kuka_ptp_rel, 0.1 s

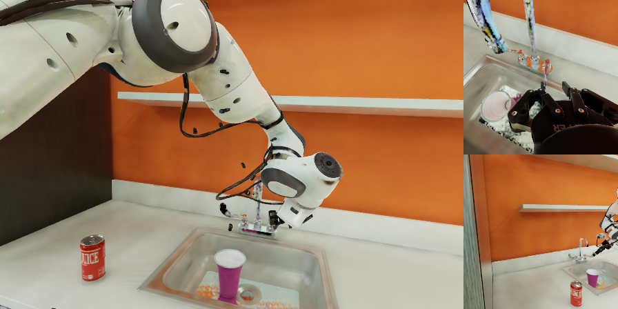R joints -29 44 -6 -94 71 140 63, 671 -346 202, 61 27 -75, 42 -91 2, 51. Camera -83 -360 548, 95 26 -15, 27 -96 5

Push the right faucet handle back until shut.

PTP_REL {A1 -0.07, A2 1.42, A3 -0.42, A4 2.75, A5 -2.11, A6 -1.03, A7 -1.06}
GRIP(50.4)
